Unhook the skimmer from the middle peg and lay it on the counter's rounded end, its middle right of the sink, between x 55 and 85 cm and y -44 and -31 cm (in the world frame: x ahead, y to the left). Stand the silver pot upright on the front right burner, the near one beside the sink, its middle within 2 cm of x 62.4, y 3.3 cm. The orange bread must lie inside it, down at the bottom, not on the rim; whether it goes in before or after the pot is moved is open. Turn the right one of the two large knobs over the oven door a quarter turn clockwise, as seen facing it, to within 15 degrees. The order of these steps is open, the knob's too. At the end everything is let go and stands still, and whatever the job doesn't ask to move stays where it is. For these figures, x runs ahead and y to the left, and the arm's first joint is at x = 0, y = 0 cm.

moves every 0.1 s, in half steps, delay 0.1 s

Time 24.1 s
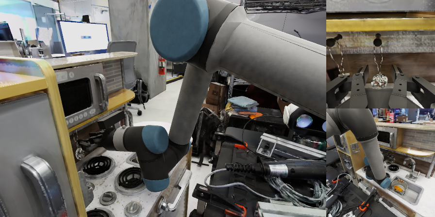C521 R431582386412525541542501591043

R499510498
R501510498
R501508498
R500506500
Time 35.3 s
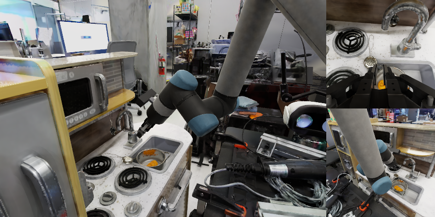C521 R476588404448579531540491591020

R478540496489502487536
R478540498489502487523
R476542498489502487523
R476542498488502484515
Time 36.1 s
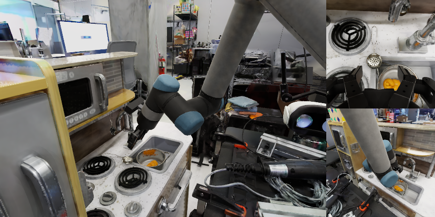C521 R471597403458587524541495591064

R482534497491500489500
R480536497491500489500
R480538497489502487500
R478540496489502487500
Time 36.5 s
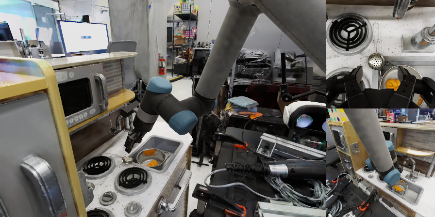C521 R468602403462590520541497591064

R478540498489502487500
R480538499489502487500
R480536497491502487500
R484530498492500490500
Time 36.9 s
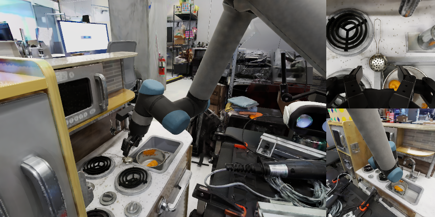C521 R466606403467593516542499591064

R486528498494500492500
R490526499495500495500
R492526500
R492524500
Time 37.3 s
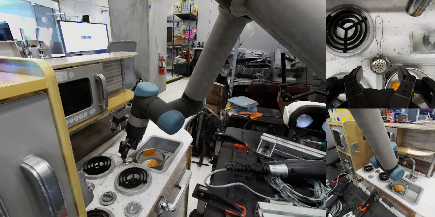C521 R464610403470594514542500591064

R494522500
R494520500
R494518500
R496514501
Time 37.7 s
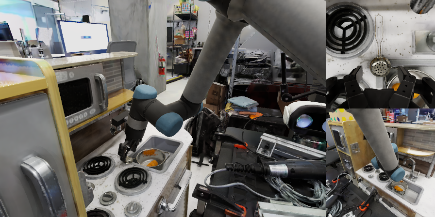C521 R463612403471595513542500591064

R496514501
R496512501
R496512501
R496512501
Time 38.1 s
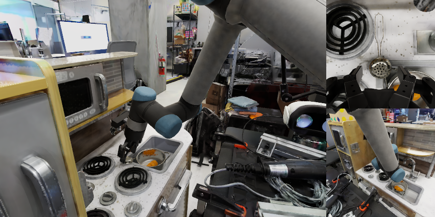C521 R462614403471595513542500591064

R496510499
R498510499
R498508499
R498508501
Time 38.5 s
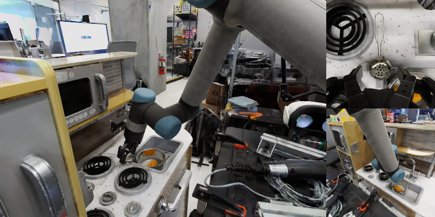C521 R462615403471595513542500591064

R498508501
R498508501
R498508501
R498508499
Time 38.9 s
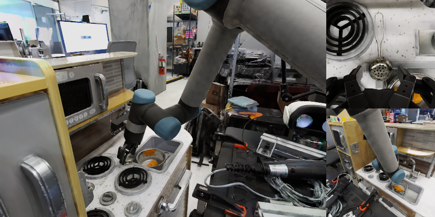C521 R462616403471595513542500591064

R498508499
R498508499
R498508499
R498506499
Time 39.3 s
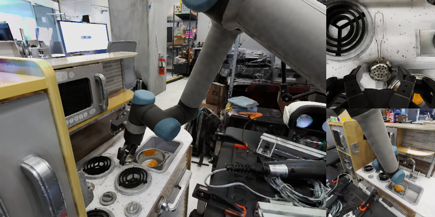C521 R462617404471595513542500591064

R498504499
hold
hold
hold
R500500500499500498460
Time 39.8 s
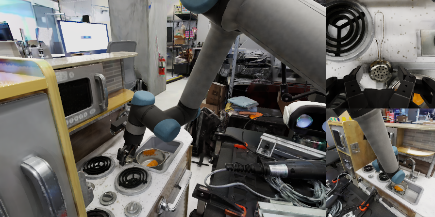C521 R461618404471595513542500591064

R500500500499500498460
R500500500499500498460
hold
R500498500500500500460
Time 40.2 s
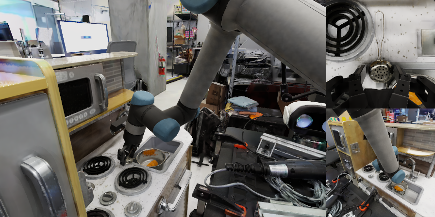C521 R461618403472595513542500591047

R502494499500500500460
R502494499500500500460
R502494499500500500460
R502494499
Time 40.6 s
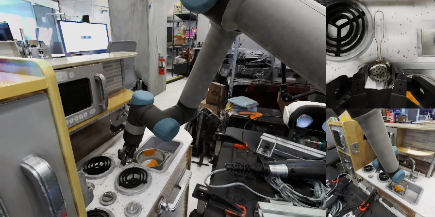C521 R461618403472595513542500591042

R502494501
R502494501
R502496501
R502484501
R504474499
R524458490
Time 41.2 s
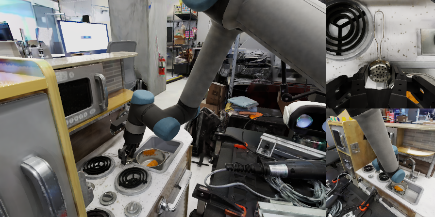C521 R462617403472595513542500591042

R545444481
R551448479
R553454479
R548464482
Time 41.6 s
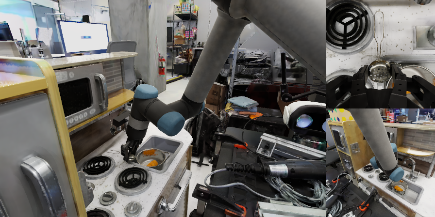C521 R466611401472595513542500591042

R544470483
R542472484
R537474485
R556464478
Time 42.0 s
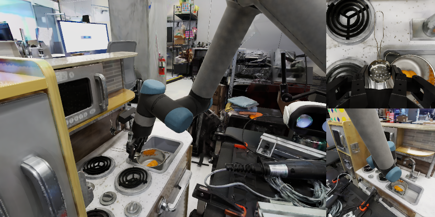C521 R472607399472595512542500591042

R574452471
R574454471
R568458473
R556464478
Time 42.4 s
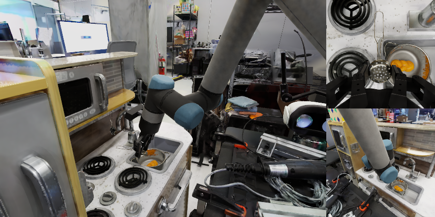C521 R479602395472595512542500591042

R546470484
R539474486
R534478489
R528482489
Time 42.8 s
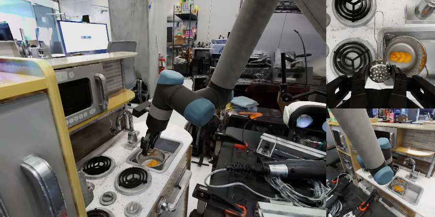C521 R485598393472595512542500591042

R525484490
R523486492
R521486493
R520488495
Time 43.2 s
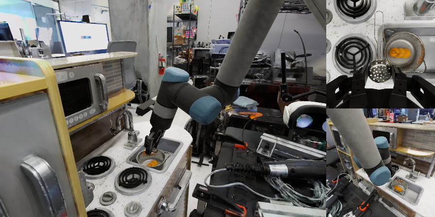C521 R489596391472595512542500591042

R518488495
R516490496
R514490495
R513492497
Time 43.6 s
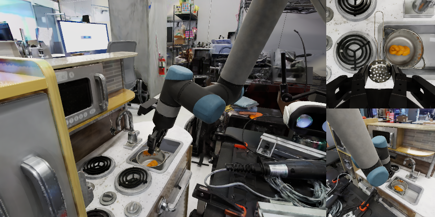C521 R491594390472595512542500591042

R511492497
R511494499
R509494498
R508494500
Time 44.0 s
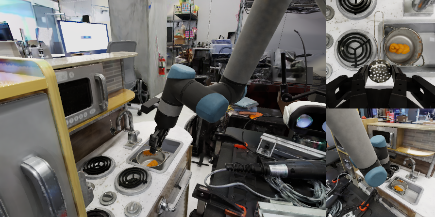C521 R493593389472595512542500591042

R506494500
R506496500
R506496500
R506496500
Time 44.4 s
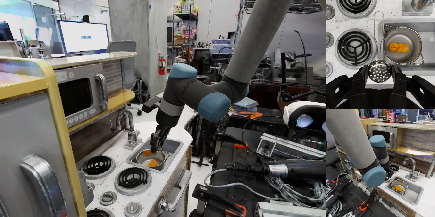C521 R494593389472595512542500591042

R506496500
R504496501
R504496501
R504496501
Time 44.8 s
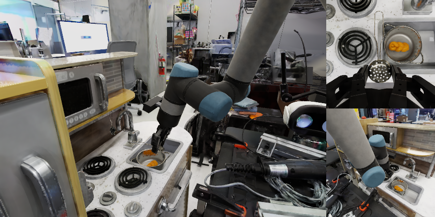C521 R495592389472595512542500591042

R506496500
R506496500
R504498501
hold
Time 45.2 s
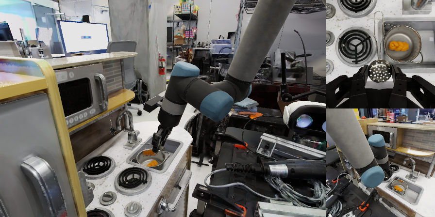C521 R495592388472595513542500591042

hold
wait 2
R503508534502504501490
R513528618502512501490
R542556727500524500490
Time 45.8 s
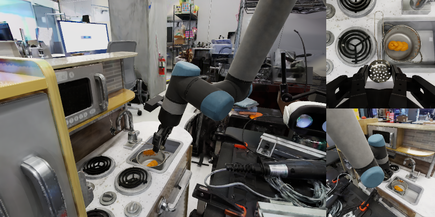C521 R496592390472595513542500591042

R541554712500524500490
R582580790500532500490
R572566723498526499490
R614584772498530499490
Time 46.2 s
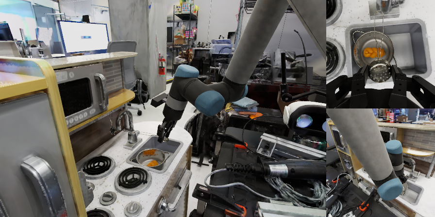C521 R500598416473595516551500586042

R594568704498524499490
R622578722498526499490
R616570689500522500490
R593556639500518500490
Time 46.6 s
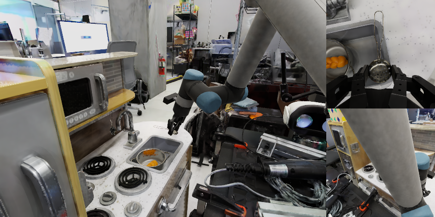C521 R512606444475595519560500580042

R563538590500512500490
R537524547498506499490
R519516522
R508512508
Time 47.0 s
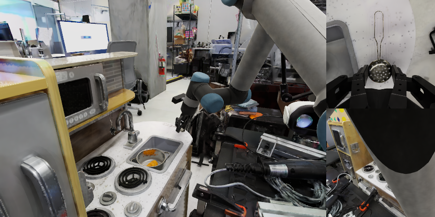C521 R521610458476595521565500576042

R503510503
R500508500
R501506498
hold
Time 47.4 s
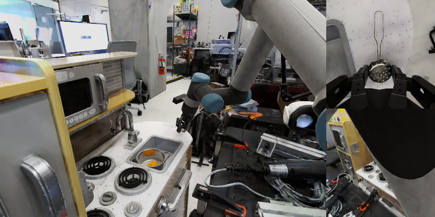C521 R522611459476595520565500576042

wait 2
R498502499
R498506499
R498510499
R498510499
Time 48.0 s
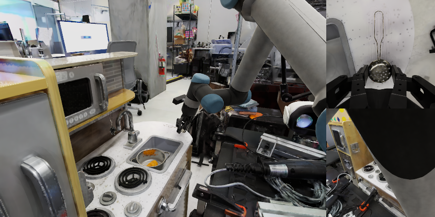C521 R522612458476595520565500576042

R498510499
R498510499
R498508501
R498508501
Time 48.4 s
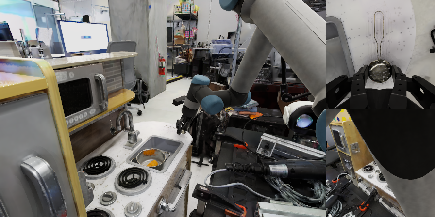C521 R522614458476595520565500576042

R498506501
R498506501
R498506501
R498506501
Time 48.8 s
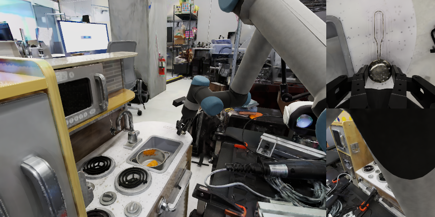C521 R522615458476595520565501576042

R498506501
R498506501
R498506501
R498506499
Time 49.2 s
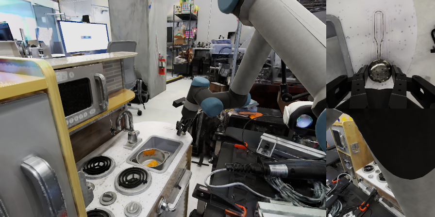C521 R522616458476595520565501576042

R498506499
R498506499
R498504501
hold
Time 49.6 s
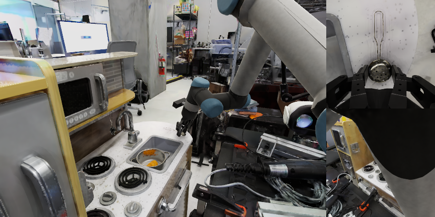C521 R522617458476595520565500576042

hold
hold
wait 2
R498498499502500501515
R500498500500500500515
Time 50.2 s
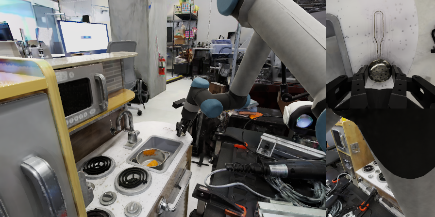C521 R522617458476595520565500576042

R500498500500500500515
R501498498500500500515
R496470493499500498514
R494444486
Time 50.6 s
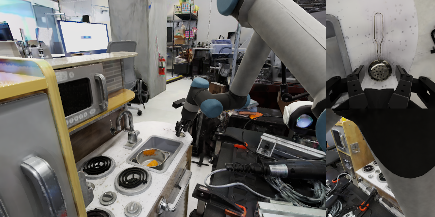C521 R522617459476595520565500576057

R481424470495496495500
R470412457494492492500
R473428462494494492500
R479448469496494493500
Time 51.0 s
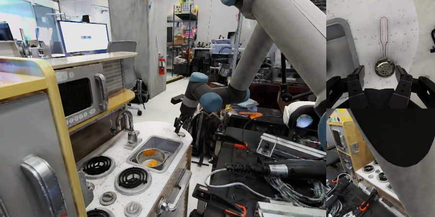C521 R520610456478596518564500577056

R488468482
R494482490
R497488495
R500492500
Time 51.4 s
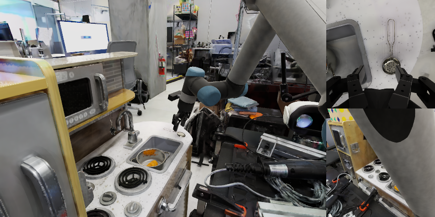C521 R518605453480597516562500578056

R500494500
R500496500
hold
hold
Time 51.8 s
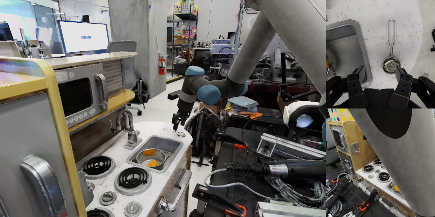C521 R518604452480597516562500578056

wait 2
R462514473496488499500
R382542408486458496500
R310570336477430494500
R328566349479436494500
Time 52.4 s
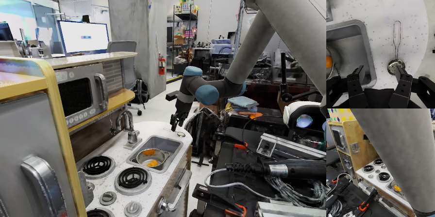C521 R513605449480597514557501582056

R339564344479438492500
R393546390487458494500
R435532428490472497500
R464520459494484498500
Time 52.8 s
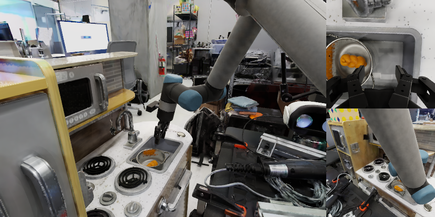C521 R493612431480598501535506593056

R483514479496492499500
R492510490
R497508495
R499508498
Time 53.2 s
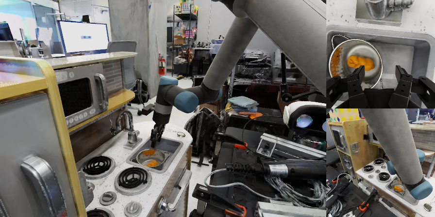C521 R490614428481598498530508595056

R500506500
hold
hold
hold
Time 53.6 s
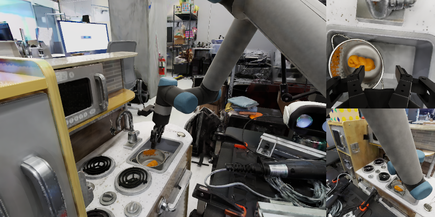C521 R490614427481598497530508595056

hold
hold
R502506501502502501476
R502514501502504501476
R504522501500506500476
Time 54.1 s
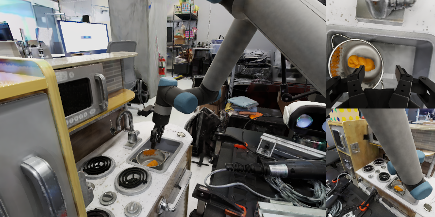C521 R490615427481598498530508595056

R504526499
R504528499500506500488
R504526499
R502522501
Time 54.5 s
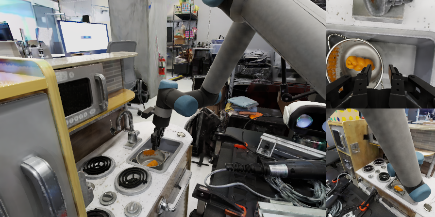C521 R490617427481598498532508594032

R502520501
R502520501500504500500
R502518501
R502516501
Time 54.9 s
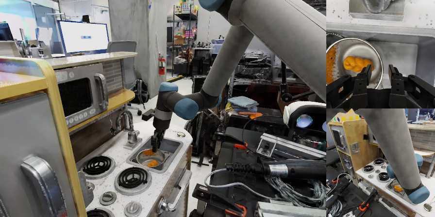C521 R490620427481598498533508594032

R502516501
R502514501
R501512502500504500500
R501510502
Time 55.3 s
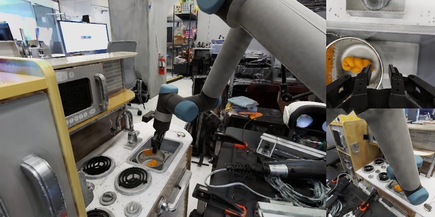C521 R491622427481598498534508594032

R501510502
R501510502
R501510502
R501508502
